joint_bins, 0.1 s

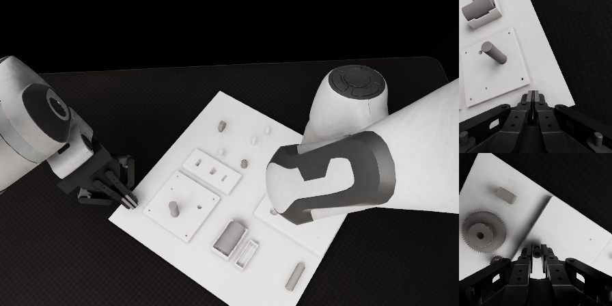R joints 10 19 1 -138 -1 156 59, 481 -158 46, -2 0 -100, -100 5 2, 12. L joints 11 30 -8 -123 -30 128 130, 481 194 30, -28 -47 -84, -58 78 -24, 1. Camera 156 5 771, 50 -1 -87, -2 -100 0

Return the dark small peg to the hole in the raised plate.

128 128 128 128 128 128 128 0 128 128 128 128 128 128 128 0
